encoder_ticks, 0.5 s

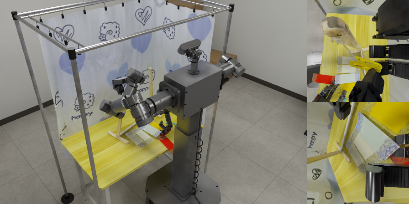R joints -71 126 -146 43 8 -97 10, 348 -32 105, 65 58 -48, 67 -15 72, 116, tips -60 -31 151, -98 -163 147, -73 -183 144, -6 -90 61. L joints -142 -88 -44 105 11 -97 140, 489 157 403, -30 -16 -94, 81 49 -34, 0, tips -58 103 101, -54 108 108, -26 118 110, -11 105 32. Camera -910 1076 1458, 63 -53 -56, -65 -76 0
1238,3483,389,2542,2141,942,2161,116,-60,-31,151,-98,-163,147,-73,-183,144,-6,-90,61,435,1052,1548,3247,2170,949,3643,0,-58,103,101,-54,108,108,-26,118,110,-11,105,32

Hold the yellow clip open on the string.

1258,3489,387,2502,2150,970,2161,121,-60,-31,151,-99,-164,147,-74,-184,143,-6,-89,61,435,1052,1548,3247,2170,949,3643,0,-58,103,101,-55,109,108,-26,118,110,-11,105,32
